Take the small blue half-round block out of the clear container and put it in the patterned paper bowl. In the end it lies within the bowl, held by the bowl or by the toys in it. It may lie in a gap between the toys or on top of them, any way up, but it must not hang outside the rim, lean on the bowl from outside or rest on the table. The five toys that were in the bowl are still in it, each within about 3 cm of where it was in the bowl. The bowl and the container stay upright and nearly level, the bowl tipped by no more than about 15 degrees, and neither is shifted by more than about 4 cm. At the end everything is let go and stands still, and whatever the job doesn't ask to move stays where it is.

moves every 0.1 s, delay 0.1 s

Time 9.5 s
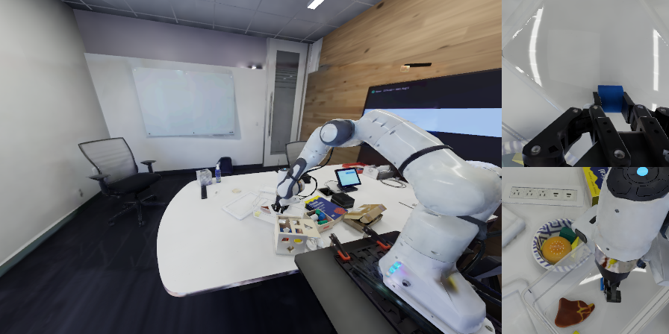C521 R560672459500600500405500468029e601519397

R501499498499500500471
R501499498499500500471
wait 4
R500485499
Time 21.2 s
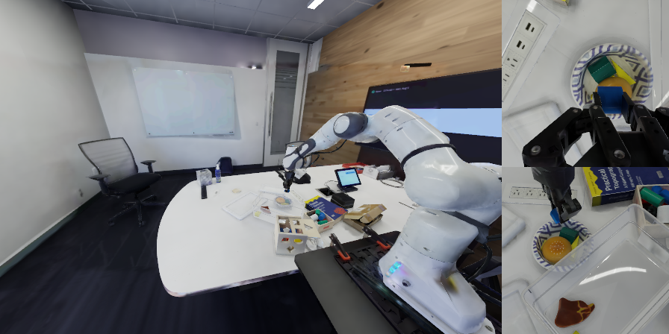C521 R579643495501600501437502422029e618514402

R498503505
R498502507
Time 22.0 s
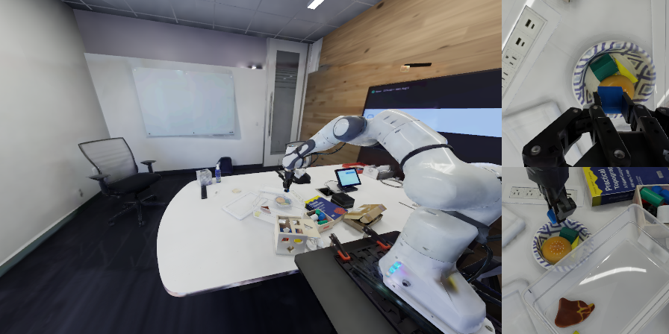C521 R579644497500600499437499422029e619517403

R500499498
R501499498
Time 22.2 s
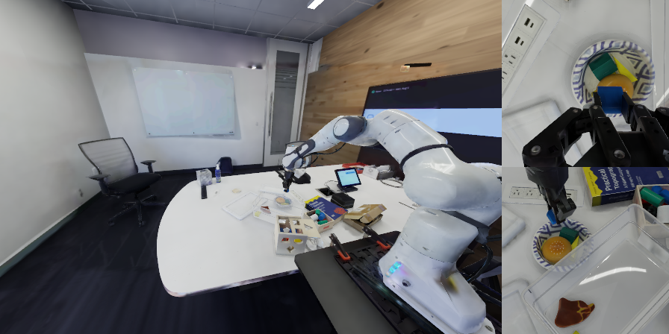C521 R578644497500600499437499422029e619517403

R501499498
R501499498
R501499498
R501499498
R501499498
R501499498
R501499498
R501499498
R501499499
R501499499
R502499500
R502499500
hold
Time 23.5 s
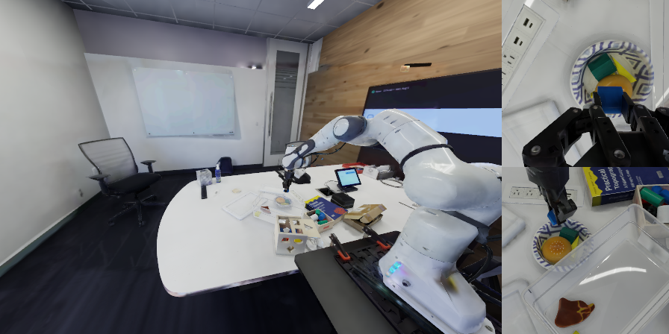C521 R578644496500600498438499422029e619517403

hold
hold
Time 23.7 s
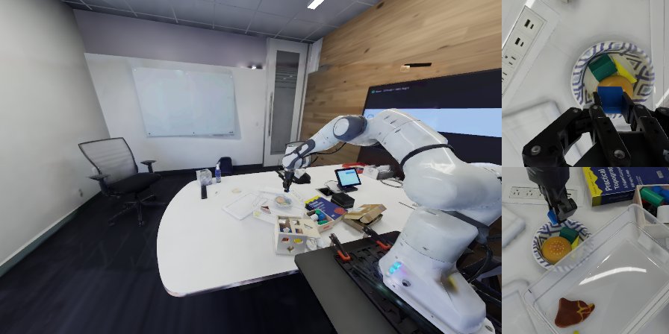C521 R579644496500600498438499422029e618517403

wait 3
R505513495501496501490
R509524491501491501490
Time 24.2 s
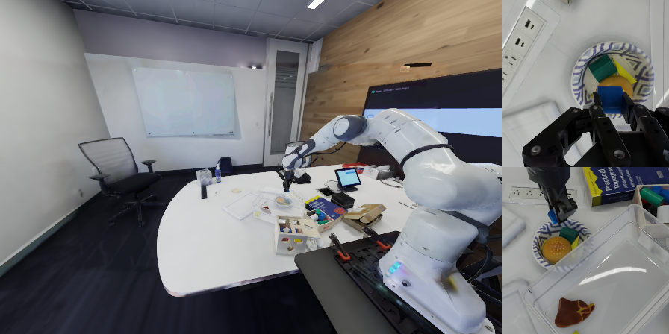C521 R579644496501600498438499422029e618517403

R512532489501488501490
R509527493501490502490
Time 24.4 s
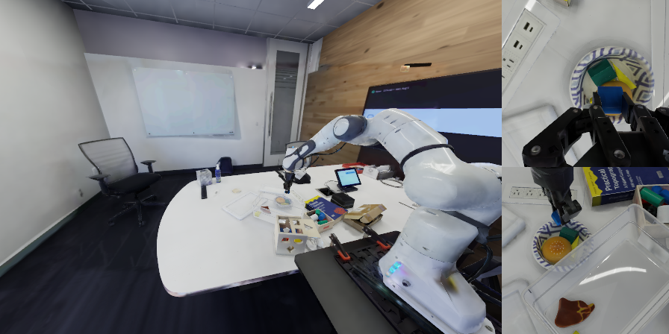C521 R580646494502600498441499420029e619517403

R505526498501492502490
R501525503502494503490
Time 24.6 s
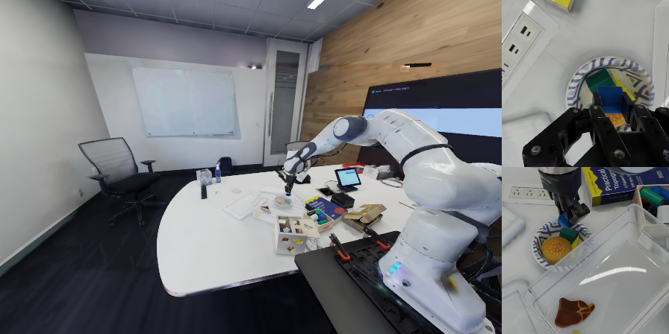C521 R582650492502600497444499417029e619517403

R499524505502495503490
R498524506502496503490
